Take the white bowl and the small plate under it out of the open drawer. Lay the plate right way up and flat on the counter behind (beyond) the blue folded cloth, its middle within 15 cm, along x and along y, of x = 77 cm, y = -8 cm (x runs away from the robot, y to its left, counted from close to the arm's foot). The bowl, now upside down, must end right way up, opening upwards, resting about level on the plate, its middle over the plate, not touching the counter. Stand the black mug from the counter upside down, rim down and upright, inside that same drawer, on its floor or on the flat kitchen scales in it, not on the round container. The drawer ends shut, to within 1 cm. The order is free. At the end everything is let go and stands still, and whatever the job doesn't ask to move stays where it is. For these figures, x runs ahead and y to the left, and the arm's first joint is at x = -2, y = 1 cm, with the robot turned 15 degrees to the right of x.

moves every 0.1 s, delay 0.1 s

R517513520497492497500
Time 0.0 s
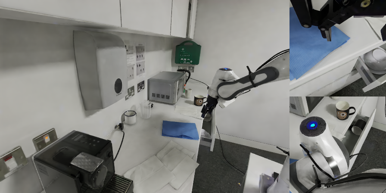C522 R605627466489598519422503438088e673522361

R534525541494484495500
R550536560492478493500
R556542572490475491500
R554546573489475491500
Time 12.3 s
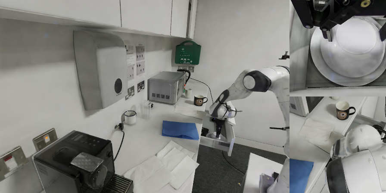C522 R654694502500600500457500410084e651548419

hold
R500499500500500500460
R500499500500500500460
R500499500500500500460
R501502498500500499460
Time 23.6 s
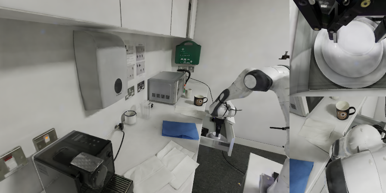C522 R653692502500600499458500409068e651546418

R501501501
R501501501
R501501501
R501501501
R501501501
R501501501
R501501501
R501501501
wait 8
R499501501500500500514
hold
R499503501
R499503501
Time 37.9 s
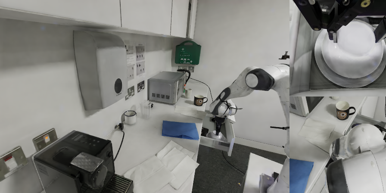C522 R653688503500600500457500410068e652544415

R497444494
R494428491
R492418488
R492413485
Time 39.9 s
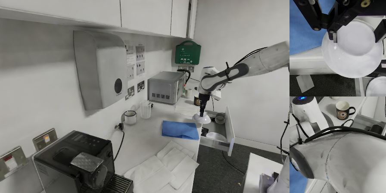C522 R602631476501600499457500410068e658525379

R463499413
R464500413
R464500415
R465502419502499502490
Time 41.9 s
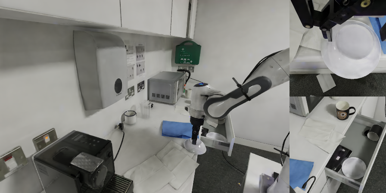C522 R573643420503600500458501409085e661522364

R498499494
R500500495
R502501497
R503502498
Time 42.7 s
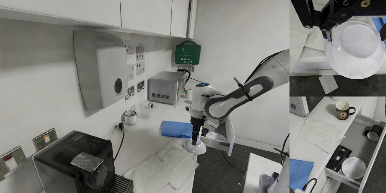C522 R572643419500600499458500409085e662522363

hold
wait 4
R507486506
R514473512
R534475531499500500500
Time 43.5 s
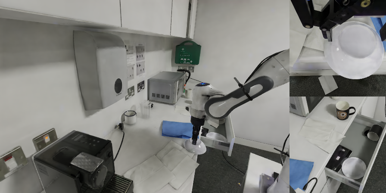C522 R573642420500600500458500409085e663522363

R551481547497501499500
R564491560496501499500
R571500566495500498500
R572505565495500498500
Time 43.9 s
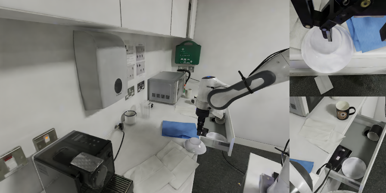C522 R585637434498600499457498410085e667522362

R570507564496499497500
R567508565496499497500
R566508567496499496500
R565507571495499496500
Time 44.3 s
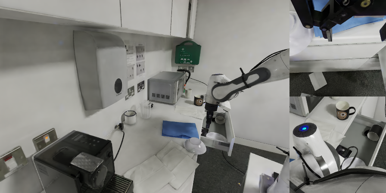C522 R606638453496600496456495410085e669522366

R566508573495499495500
R565509574495499495500
R564510574494499495500
R560516571494499495500
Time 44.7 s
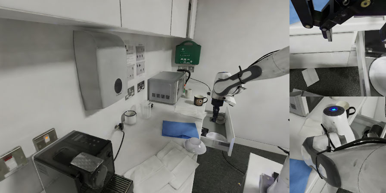C522 R626639473497600494456493410085e666523375

R555521568494499496500
R548532562494499496500
R542541556495499497500
R534554549495499497500
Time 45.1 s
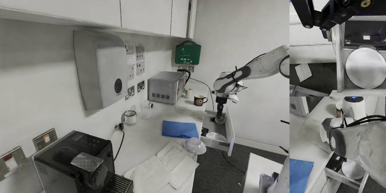C522 R643644491498600492457492410085e661527389

R529563545496499497500
R525571543498499497500
R523576541498499497500
R521578539499499497500
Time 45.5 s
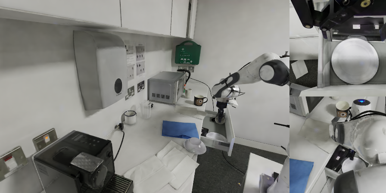C522 R652660501498599489457489411085e656535404

R520579538499499497500
R513557530
R507536523
R501516516
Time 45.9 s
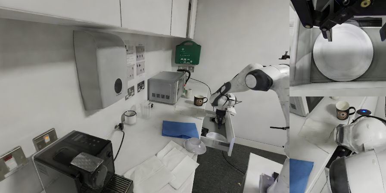C522 R658680508500599488457489411085e653546418

R497504512
R497500509
R498501506
R499502504
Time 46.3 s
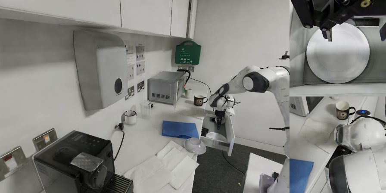C522 R658682511500599489457490410085e652549420

R500504501
R500504500
R500503499
hold
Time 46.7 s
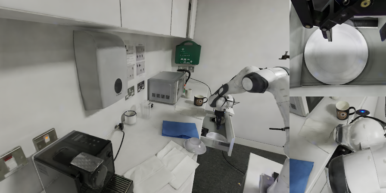C522 R658683512500599489457490410085e652550421

hold
R500498499
R500498499
R501498498
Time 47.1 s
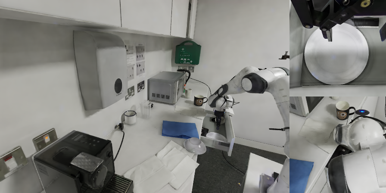C522 R658683512501599488457489410085e652551422

R501499498
R501499498
R501499498
R501499498
R502513501
R503527503
R504540505
R504550509
R502549513
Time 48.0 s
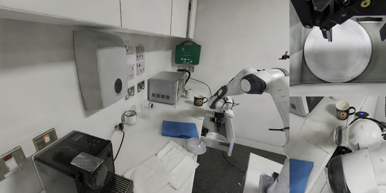C522 R659688510502599486457488410085e651553424

R501544514
R500534513503500502500
R499525511503500502500
R497517507503500502500
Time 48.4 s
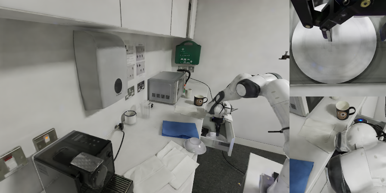C522 R659699511503599485457488411085e651559428

R495512504503500502500
R493509500503500503500
R492507496503500503500
R492507491503500502500
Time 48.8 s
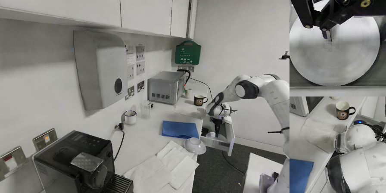C522 R658702511502599485457488411085e650561429

R492506488503500502500
R491504485503500502500
R490502482
R491502483
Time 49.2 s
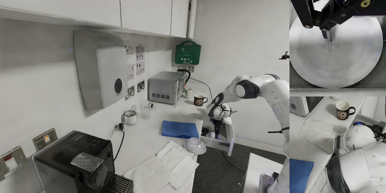C522 R657703509502599487457489410085e650561429

R492502486
R493502487
R493502487
R494498487
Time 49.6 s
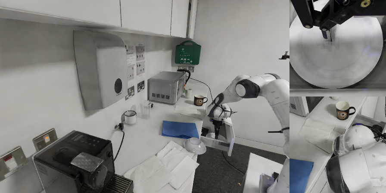C522 R657703508502599488457490410085e650560428

R495494486
R495488486
R494482485498500502500
R494477484497500503500
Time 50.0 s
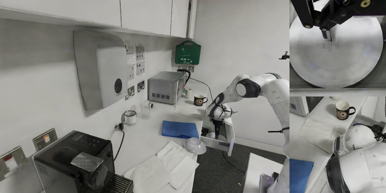C522 R657702508502599489457491410085e650559428

R494474482495500503500
R494472481494500503500
R494471479493500503500
R495471477493500502500
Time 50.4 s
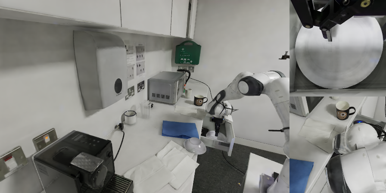C522 R656696508500599489456490411085e651555425

R496472477493499502500
R496472476493499502500
R496471475493499501500
R497468476492499501481
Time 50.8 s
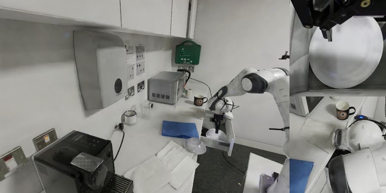C522 R654688506497599485457485411085e652550422

R498465477492500501481
R499465478492500501466
R498469477491500501476
R499475479491501501467
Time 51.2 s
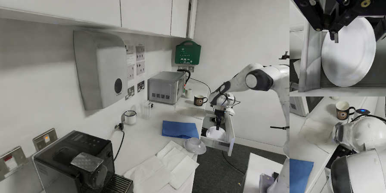C522 R653678503494598481458480412059e654546418

R500478484491501501476
R503481489492501501467
R504483494493501501476
R505486500495501500472
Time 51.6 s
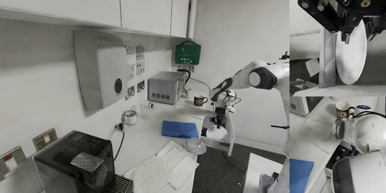C522 R651672498492596472459472413023e655543415

R506489503497501499481
R505486505499501499490
R504482504499501499494
R502466503499501499494
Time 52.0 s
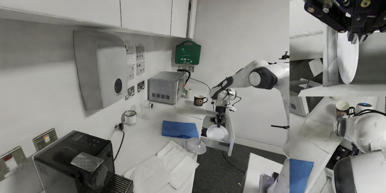C522 R651669498491595471459469414006e656543415

R501450501499501499494
R495429494
R491414486
R485403477
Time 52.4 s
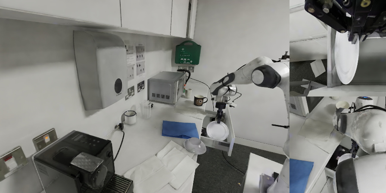C522 R650658499490595470459469414005e657539411

R481399471
R481398471
R482400472501501497495
R490429481501501497495
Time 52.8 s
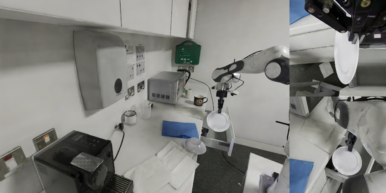C522 R643630491489594469460467415005e660531398

R498458491501502497495
R504484500501502497495
R506498504500502496495
R506502505500501496495
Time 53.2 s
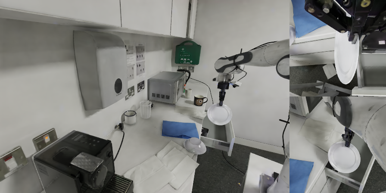C522 R640616486489595470460468414005e662527390

R506501506500501497495
R504499506
R502497506
R502497506
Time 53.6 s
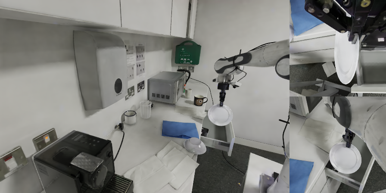C522 R641617486491595469459468415005e662527390

R501497504
R501498503
hold
hold
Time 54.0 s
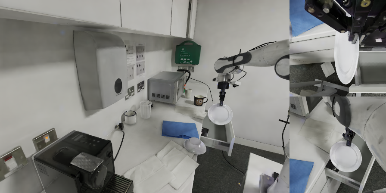C522 R641616487491595470458469415005e662528391

hold
hold
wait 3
R470500494499507502495
R442501489498514504495
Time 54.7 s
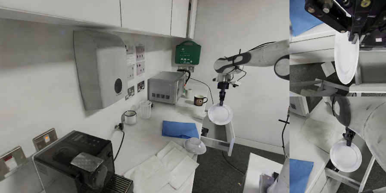C522 R641616487492595470458469415005e661528391

R415502484497520506495
R402503482497523507495
R399504482498524507495
R401506483499526507495
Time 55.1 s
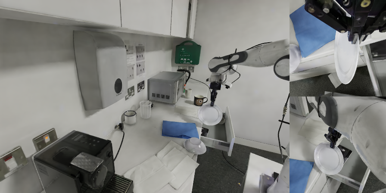C522 R618615483482593468445464424005e659528391

R404507483499526507495
R405507483498527508495
R406506482498527508495
R407506483498527508495
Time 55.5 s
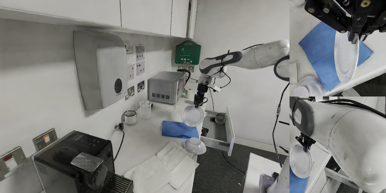C522 R588616478470591472432459440005e655528389

R407506483497527508495
R407506484497527508495
R407506485497528508495
R407507486497528507495
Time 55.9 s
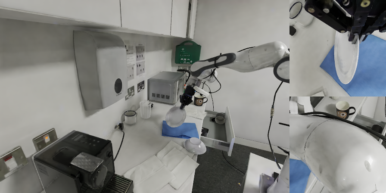C522 R559616472457588478423452458005e649529388

R409508486497527507495
R410509487497526507495
R413512490498525507495
R416515493498524507495
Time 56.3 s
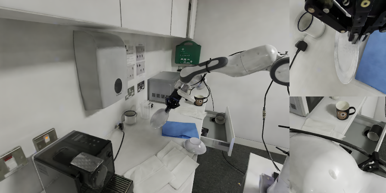C522 R532618465448584487418446479005e642531388

R423520495499522507495
R428523497499520506495
R452529501500515505495
R474532505500510504495
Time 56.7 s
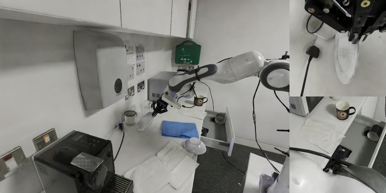C522 R510624460442582496419442495005e633536390

R496533509500506503495
R509532511501505502495
R516530509502503502495
R521534505
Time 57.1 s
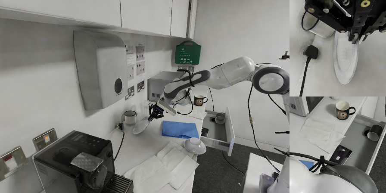C522 R505632461440580498420440500005e628540392

R524541503
R525547502
R524549501502501497495
R521548500502501497494
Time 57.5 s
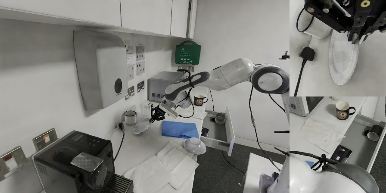C522 R508637462438579498421438501006e628540394

R519546498502501497493
R517546497502501497492
R516542497501501497492
R516537497501501496491
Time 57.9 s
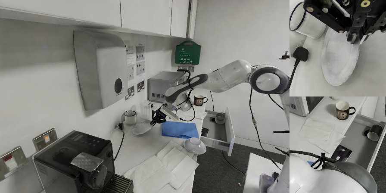C522 R510642463437578499422437501009e628541395

R516532497501501496514
R516529497501501496505
R519527496502501496516
R519519498502501497508
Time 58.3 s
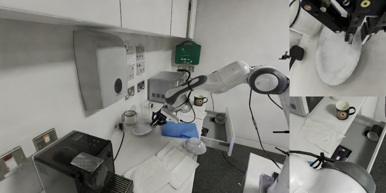C522 R511646462438579498421438501017e627542396

R521507500503501498515
R524499501503501499506
R531485500503501499509
R537472498503501499500
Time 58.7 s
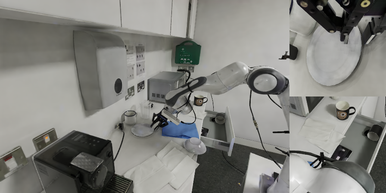C522 R513648463439579498421439501032e628542396

R542461495502501499508
R545455492
R540469491
R534485491500501497500
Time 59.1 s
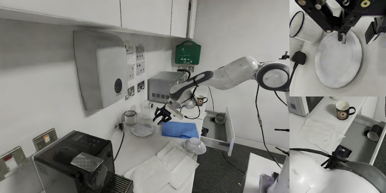C522 R518636464437578500422437500040e633537393

R527500492500501496500
R522509493500501496500
R519511494499501496500
R518509495500502496500
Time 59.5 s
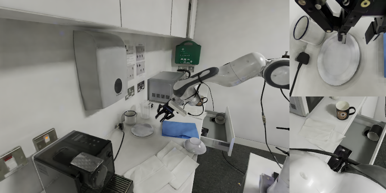C522 R522632463438578499422438499040e637534390

R515506496500501497500
R510501497
R505498498
R501497499
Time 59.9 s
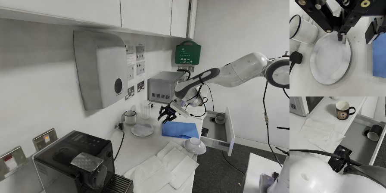C522 R526635462440580499420440500040e638533389

hold
R498500501
R498502501
R498502502
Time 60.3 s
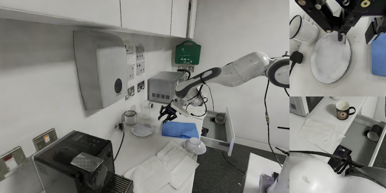C522 R526634461440580500420440500040e639532388

R498502502
R498502502
R498502502
R498502502
R498502502
R511499498500499505500
R524496493500498509500
R537492489500497514500
R547488485500496515500
R564481475500494521500
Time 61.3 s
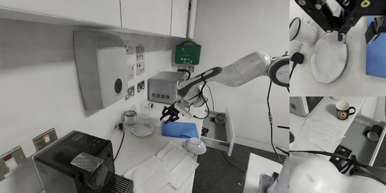C522 R531635462434575499425434501040e641531387

R577476466500493526500
R587477459500493529506
R592479456501493530506
R590485452501495530506
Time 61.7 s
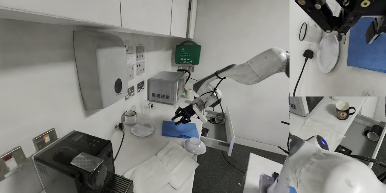C522 R551633455419559492441419499043e653526381

R585490450501496530500
R580495449501497530500
R576499450500498530500
R569503455500499529500
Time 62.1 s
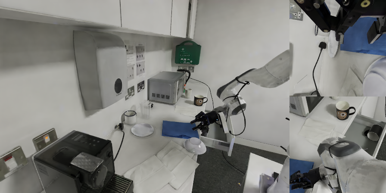C522 R577633441407534484466406499046e663523375

R563509458501499527500
R545520468501500524500
R530530477501501521500
R517540485500501519500
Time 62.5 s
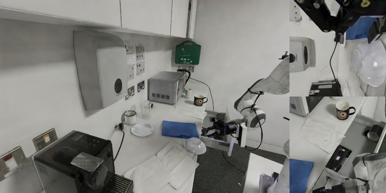C522 R595636428402509483490400501046e666525383

R510547489500500518500
R506537497500500513500
R504525504501500509500
R502512508502500505500
